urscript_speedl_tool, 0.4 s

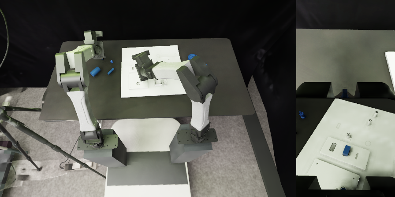R -32 799 556, -26 75 61, 91 -1 40, 24. L -300 788 704, -3 71 70, 100 0 4, 7. Camera 830, -1 89 46, 100 1 0

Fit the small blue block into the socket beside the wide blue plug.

speedl(in_tool([0.041, 0.033, -0.068, -0.03, -0.01, 0.04]), a=5) # right
rq_move(90) # right
speedl(in_tool([0.042, 0.037, -0.067, 0.01, -0.04, 0.01]), a=5) # left
rq_move(255) # left
